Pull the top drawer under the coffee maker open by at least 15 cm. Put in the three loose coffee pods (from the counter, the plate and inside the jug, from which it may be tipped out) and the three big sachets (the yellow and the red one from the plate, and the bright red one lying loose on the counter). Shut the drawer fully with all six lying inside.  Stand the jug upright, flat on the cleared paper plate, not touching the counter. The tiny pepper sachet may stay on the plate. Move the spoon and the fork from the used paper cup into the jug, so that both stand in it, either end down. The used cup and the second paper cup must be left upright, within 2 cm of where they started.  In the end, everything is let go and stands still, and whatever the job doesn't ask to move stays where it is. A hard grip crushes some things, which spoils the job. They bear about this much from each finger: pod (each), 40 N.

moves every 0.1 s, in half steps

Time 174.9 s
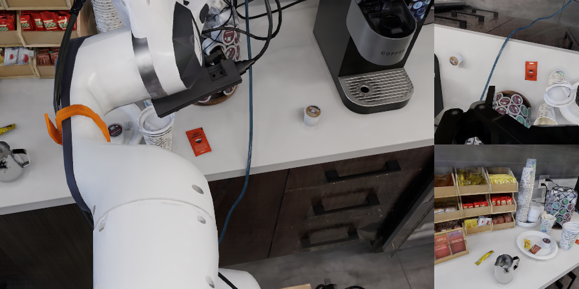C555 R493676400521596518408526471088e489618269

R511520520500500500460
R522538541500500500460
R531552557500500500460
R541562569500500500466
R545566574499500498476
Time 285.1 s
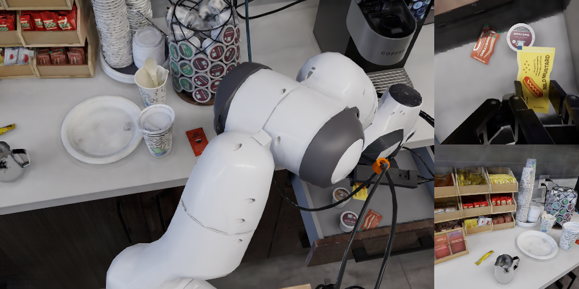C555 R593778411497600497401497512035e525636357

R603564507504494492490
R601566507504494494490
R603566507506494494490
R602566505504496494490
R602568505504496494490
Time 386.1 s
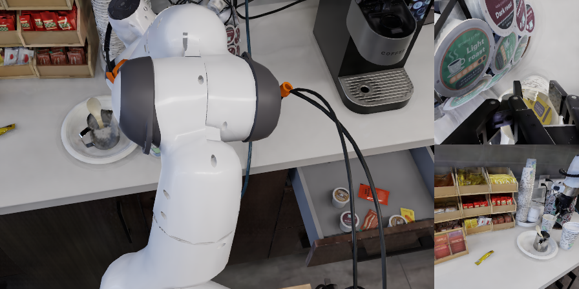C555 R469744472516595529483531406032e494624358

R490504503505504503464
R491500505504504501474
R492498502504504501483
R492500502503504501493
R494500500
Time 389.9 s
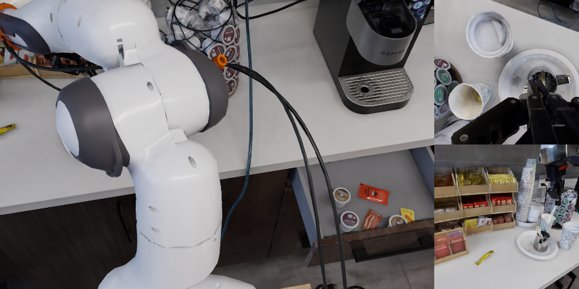C555 R432710442530595488417520447004e478620353

R482504485489512499497
R482504485487512500497
R482504483487512500497
R481504481488512502497
R484502482488510502497
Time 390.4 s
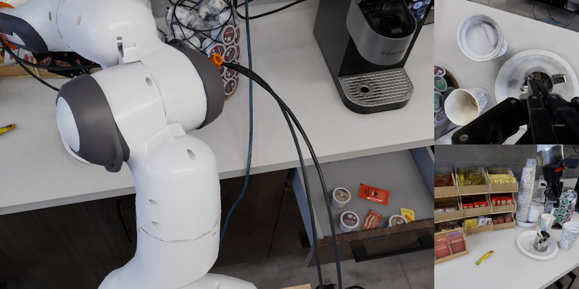C555 R430711441530594485414520452004e477622355

R489500485490506501497
R493496485490504501497
R496496487490502501497
R496494487490502501497
R496494489490502501497
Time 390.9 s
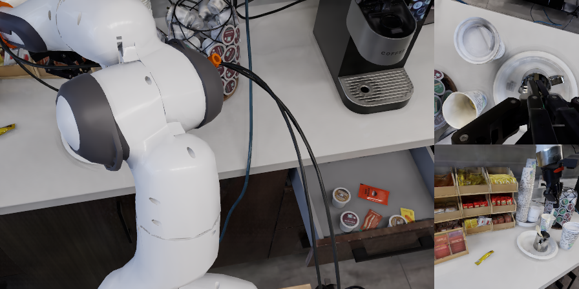C555 R429711440530594483414519454004e477623356

R495496491492502502497
R496498495
hold
hold
hold
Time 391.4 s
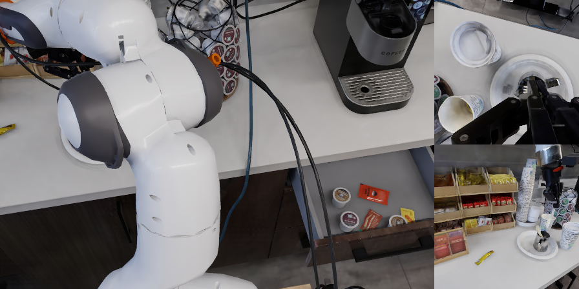C555 R428711439529594480413517454004e477624358

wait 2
R499526509
R497552518
R499580521
R498600528
R501592529
R504588524506498498497
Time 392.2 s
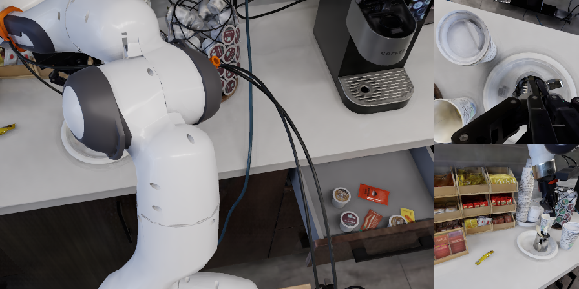C555 R428724441528593477413515453004e476628363

R504576520508500498497
R503566516510500497497
R504556513510500497497
R504538511510500497497
R503534510510500499497
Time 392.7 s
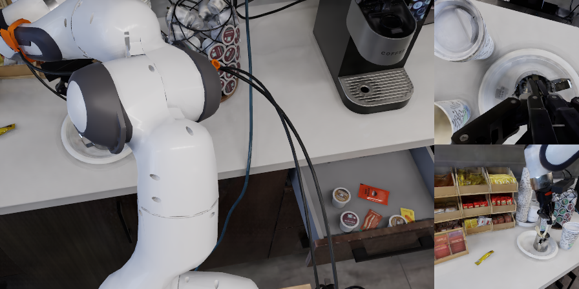C555 R428734442528593476413514453004e476632367

R505530509510500499497
R504530507510500499497
R506530506510500497497
R506530504510500497497
R506530504510500497497
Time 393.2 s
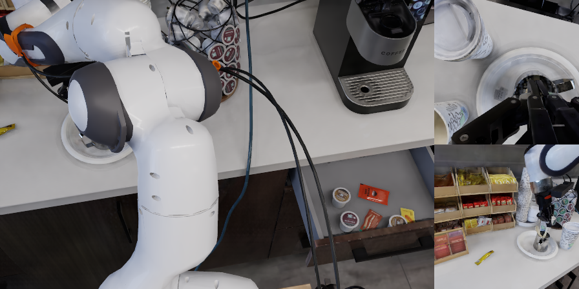C555 R428737442528593476413514453004e476632367

R504530505510500497497
R504524507510500497497
R502516508510500497497
R502512508510500499497
R502510508510500499497
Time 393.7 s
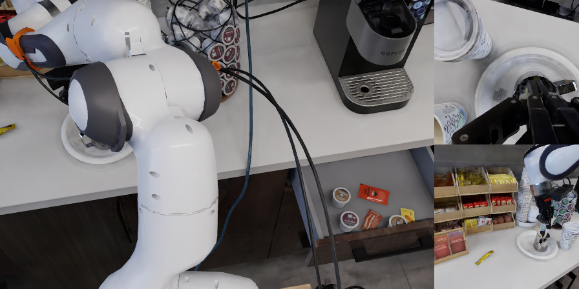C555 R428740442528593476413515453004e476633368

R502508508510500499497
R504508507508500498497
R506506504508500498497
R504502501
R504498499
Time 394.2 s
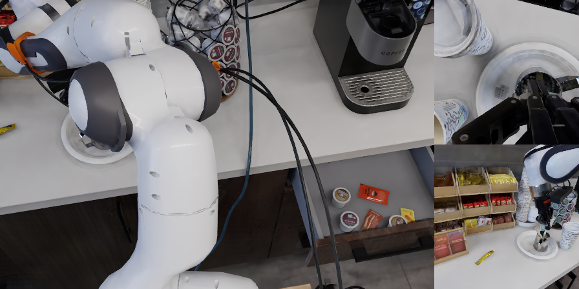C555 R428741443529594480413517453004e476633368

R506494498
R506492498
R504494499
R502496499
hold
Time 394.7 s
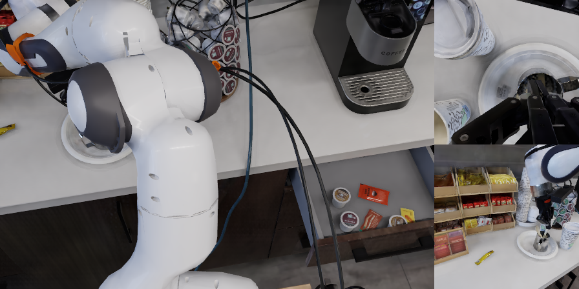C555 R429740443530594481413518454004e476632367

hold
hold
hold
R498502501498500501516
R498502501498500501516
R498502501498500501515
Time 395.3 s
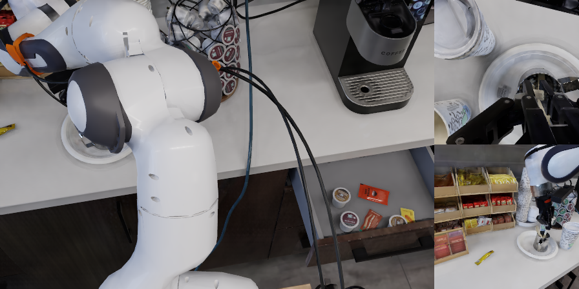C555 R429740443530594481413518454017e476632367

R498502501498500501506
hold
hold
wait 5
R509466503501500502500
R519432507
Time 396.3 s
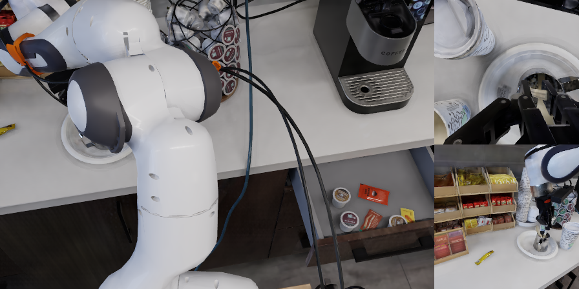C555 R429740443529594481413518454020e477631366

R549426503504502505500
R576432494506502504500
R592448485508502504500
R601464476508502504500
R602476471510502505500
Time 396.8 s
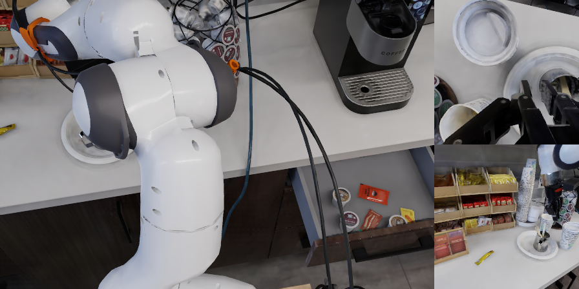C555 R442731446526595483412516456020e481625360

R600482470512500505500
R601484467512500505500
R603484467512500505500
R599484468512500505500
R601486467514502504500
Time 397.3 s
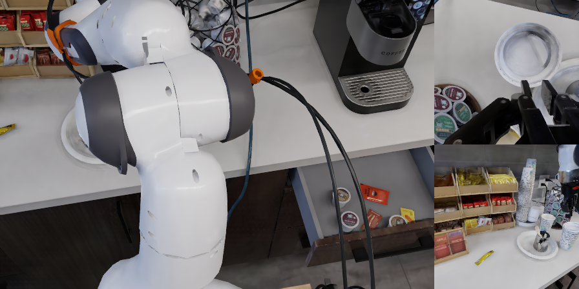C555 R459729444522597487410515458020e485618350

R602490465514502504500
R598492464513502502500
R599496462511500503500
R597498462512500505500
R595500463512500505500
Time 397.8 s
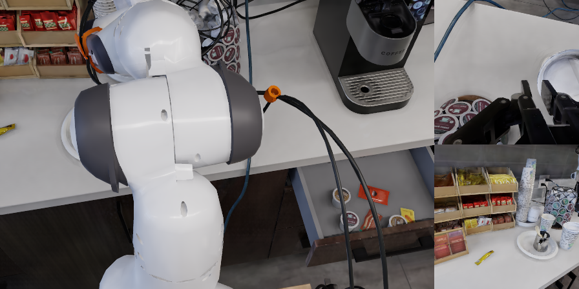C555 R477729442519598492409514461020e487613340

R597504462512502505500
R597508460514502504500
R591510462514502504500
R590514460511502503481
R590516459511500503481
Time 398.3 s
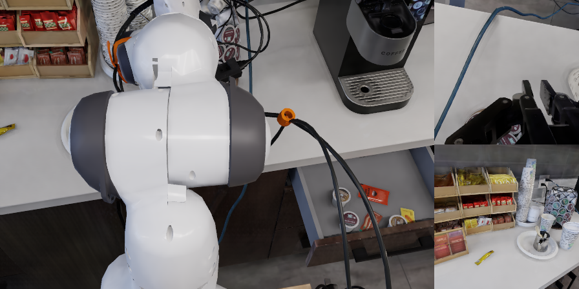C555 R495731438516599497408514464012e488611334

R586516460511500503484
R585520458512500505493
R585522456512502505500
R583522457512502505500
R582526455512502505500
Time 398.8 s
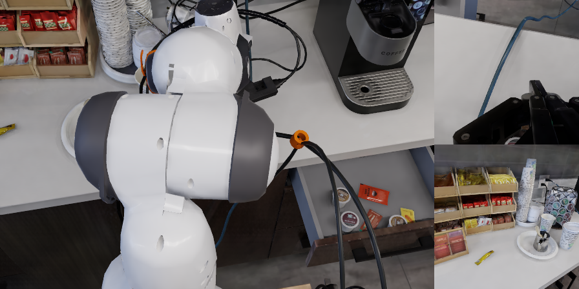C555 R512736434512599503407512466000e490610331

R582528455512502505500
R578528456511500503500
R578530454511500503500
R576532455511500503500
R572534456512502505500
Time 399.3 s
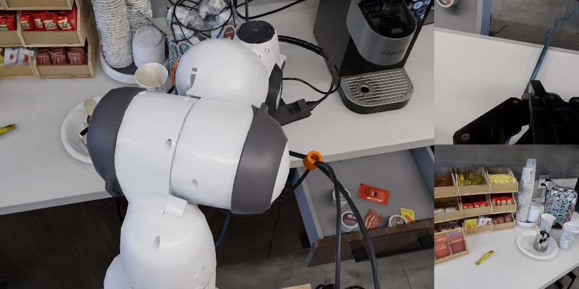C555 R528742427509599508406511468000e493610330

R572538456512502505500
R573542458512502505500
R571544458512502505500
R573546458512500505500
R572546456510500505500
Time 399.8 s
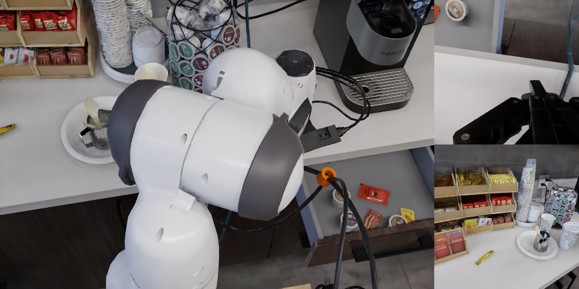C555 R542749420506599514405510471000e498611332

R571544454509500503500
R571544452509502503500
R570544450511502503500
R568544449509502503500
R568542444509500501500
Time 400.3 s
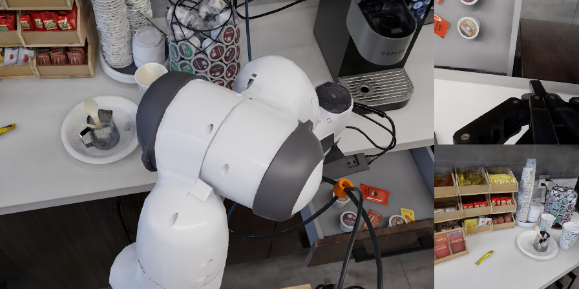C555 R556756412502598520404508473000e504613334

R570540442509500501500
R566538443509500501500
R563534442511502503500
R563532440511502503500
R561530441511502503500
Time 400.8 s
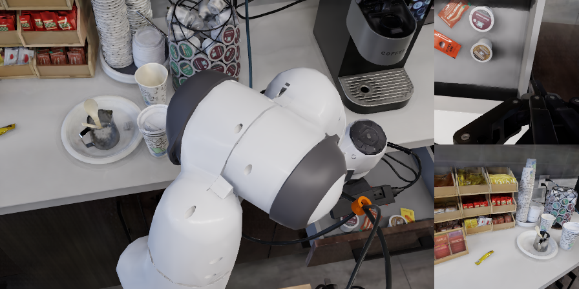C555 R568763400500597525403506475000e511615334

R560528439509502501500
R559528435509500501500
R553528437509500503500
R551530435510500505500
R548532434511502507500
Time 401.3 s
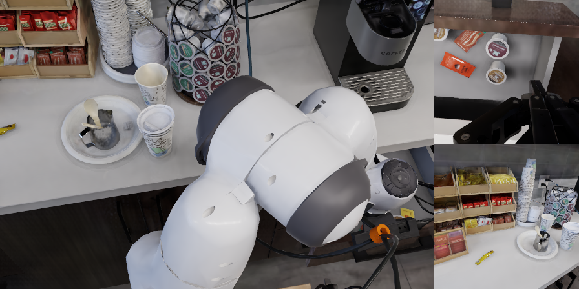C555 R579768387499595530403506477000e519618331

R547534437511502507500
R548540440511502507500
R547546445511500507500
R547548449511500507500
R549558455513500506500
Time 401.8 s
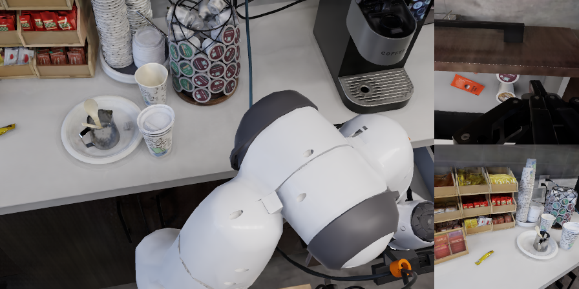C555 R588775374497594534402504479000e529622328

R552564458513502506500
R553568462513502506500
R553574468513502508500
R554578472513502508500
R553578476513502506500
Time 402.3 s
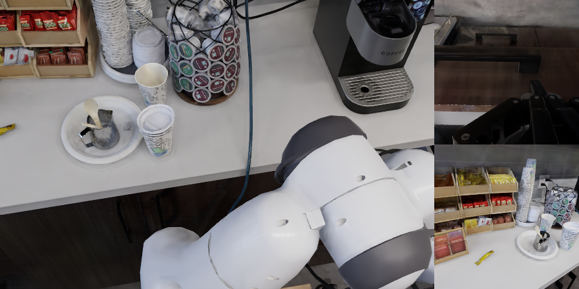C555 R598787366494592540402502481000e542632324

R554582485513502506500
R554584491513502506500
R549580497513502506500
R538562500510502505500
R531554505507500502500
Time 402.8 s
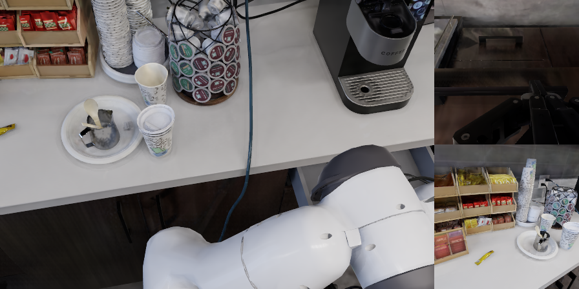C555 R606800364492589544402500482000e553644322

R524546509
R521540512
R516534512
R514530510
R511526509
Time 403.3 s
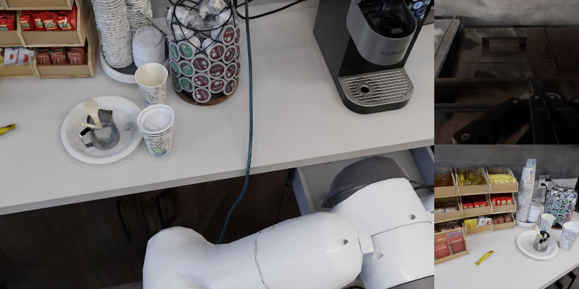C555 R609807365492589545401500483000e557651322

R509524508
R507522508
R507522508
R504520507
R502514506
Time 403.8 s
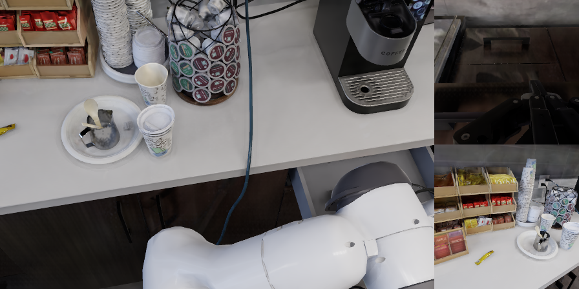C555 R611810366492588546401500483000e559655322

R499510504
R499506503
R497502503
R496502501
R496502501
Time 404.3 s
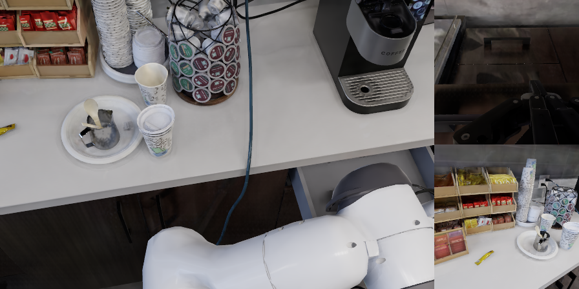C555 R612811366492588546401500483000e559656322

R496502501
R496502501
hold
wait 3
R494500527
R491500556
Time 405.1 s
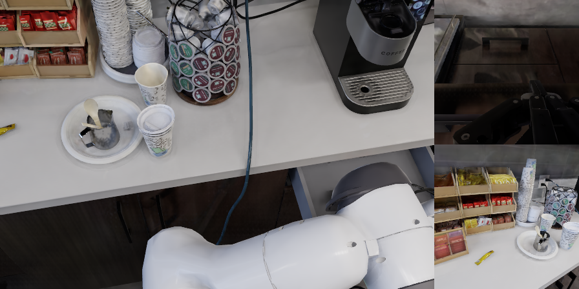C555 R611811368491588546402500481000e559656323

R485500583
R484500600
R486502601
R486498612
R486498618502506499500
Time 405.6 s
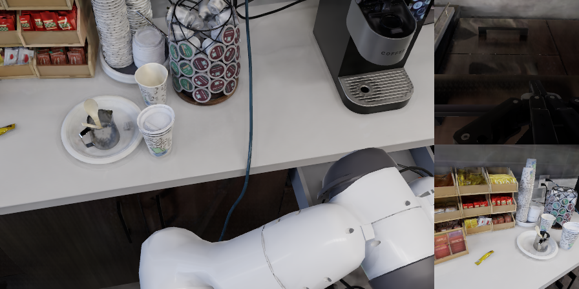C555 R607812383490589545402499479000e558657330

R485498616502506499500
R486498614502506499500
R487498609502508499500
R488498607500508500500
R488498607500508500500
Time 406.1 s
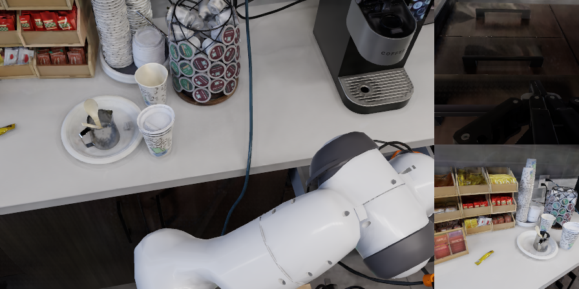C555 R604811402490589545402499480000e556660339

R489498609500506500500
R489498609
R488498607
R492500599
R495500588
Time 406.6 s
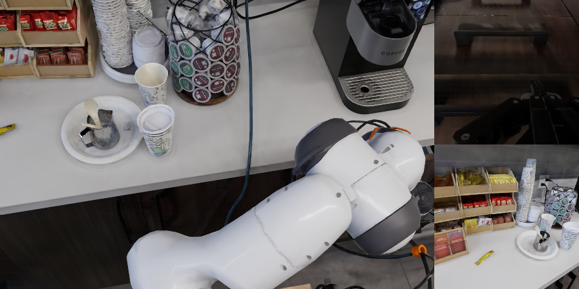C555 R600811420489588546402498480000e553664349

R498500572
R503502549499506498500
R508502537499506498500
R510502530499506498500
R510502526
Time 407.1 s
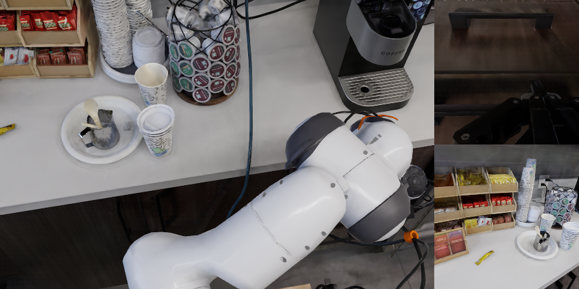C555 R598811429489588546402498480000e551666353

R508502525
R506502525
R507500527
R507500527
R505500530
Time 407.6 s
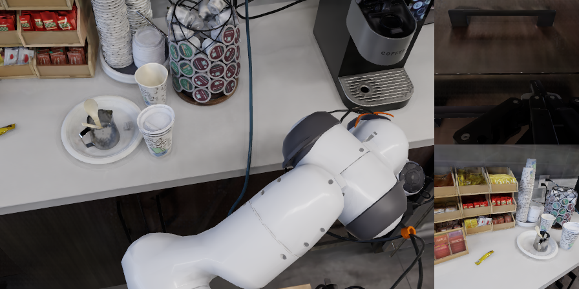C555 R598812431490589545402498481000e550667355

R505498530
R505496528
R505494528
R504492526
R504492526
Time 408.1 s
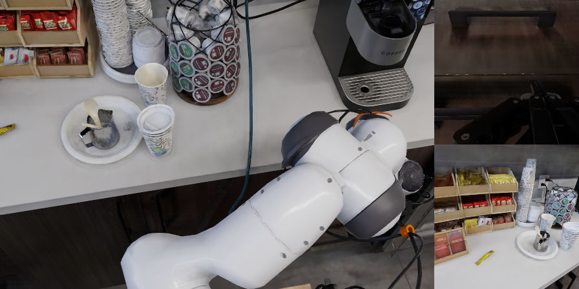C555 R598812432490589545402498481000e550668356

R504492526
R504492526
R504492526
R508476499501502497535
R512462477503502497535
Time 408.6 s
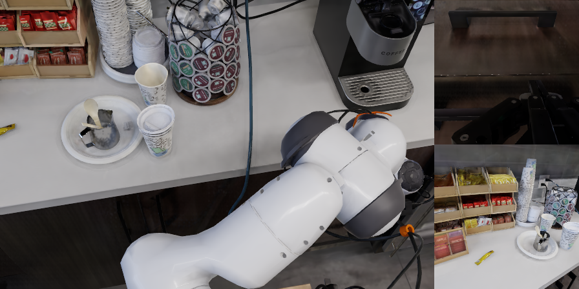C555 R599812432490589545402498481008e550667355

R514452460503502497532
R514452458501502497523
R507452445502502499514
R498458442500500500506
R492462442
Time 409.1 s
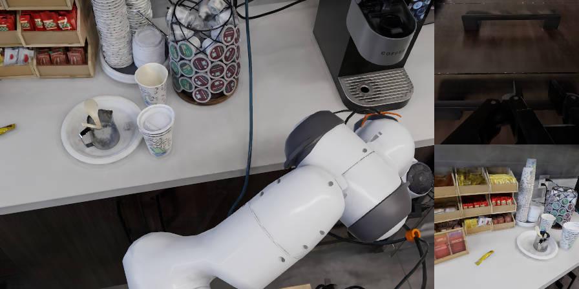C555 R603807427492589545401500483036e550663353

R489466447
R487468452
R486470458
R485470461
R486472463
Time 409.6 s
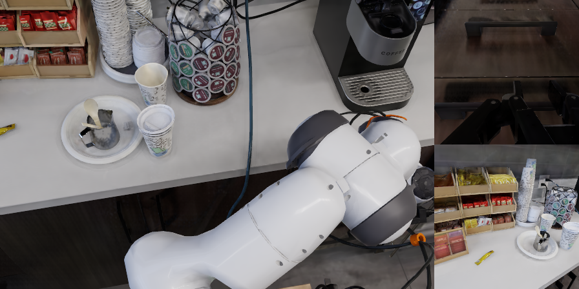C555 R604805423493589545401500483036e550660350

R486472463
R486474464
R486476469
R486478475
R485480480
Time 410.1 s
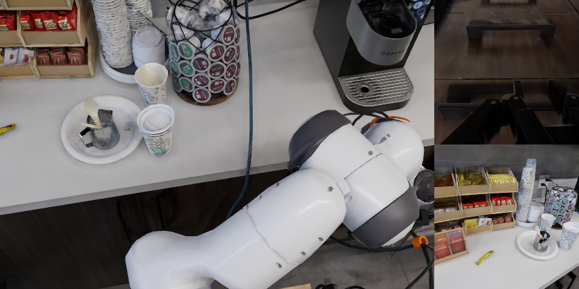C555 R604804420493589544401501483036e550658348

R484482482
R484482482
R483482480
R488482481
R491486486
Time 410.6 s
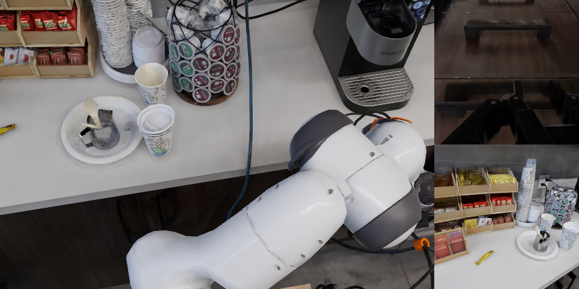C555 R602802418492589545402500482036e550656347

R494492494
R496498499
R497502503
R499504504
R503504503
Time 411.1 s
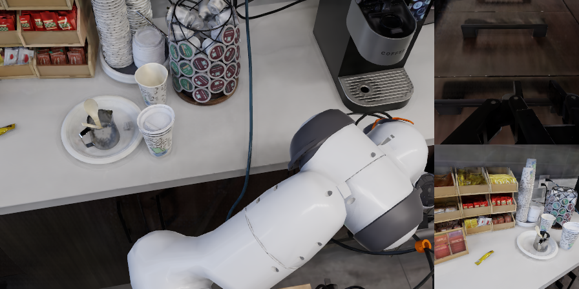C555 R601801418491589546402499482036e550655346

R505504503
R505504503
R505504503
R505504503
R505504503
R505504503
R505504503
R505504503
R505504503
R503506501
R503506501
R502506499
R502504499
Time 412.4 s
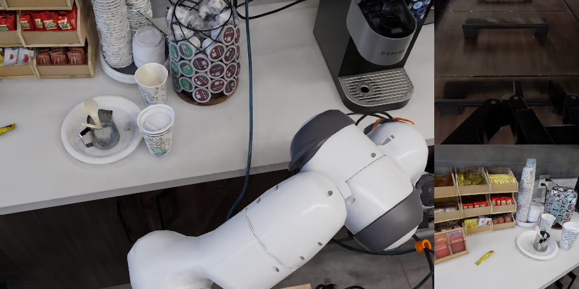C555 R602801418491589546402499482036e550655346

hold
hold
hold
hold
hold
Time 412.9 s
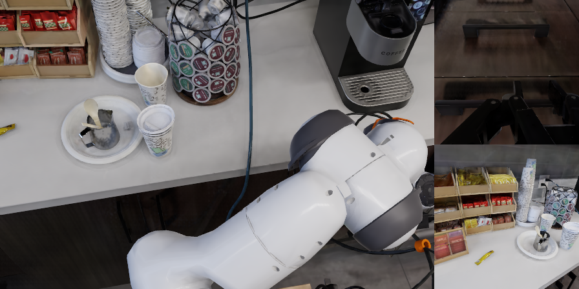C555 R602801418491589546402500482036e550655346

hold
hold
hold
hold
hold
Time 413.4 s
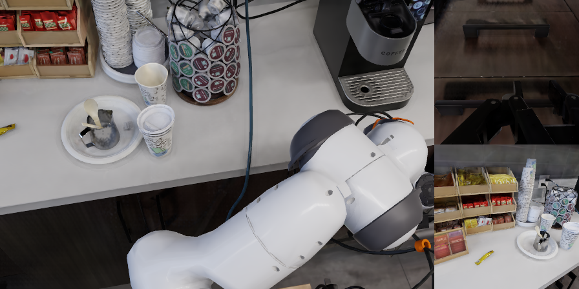C555 R602801418491589545402500482036e550655346

hold
hold
hold
hold
hold
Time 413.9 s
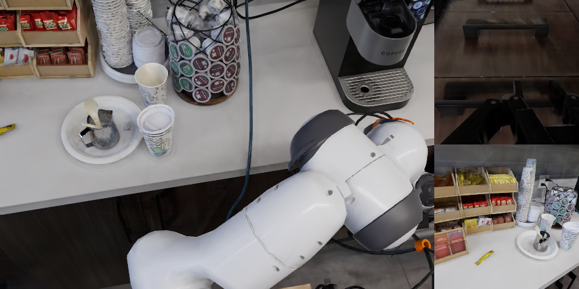C555 R602801418491589545402500482035e550655346

done
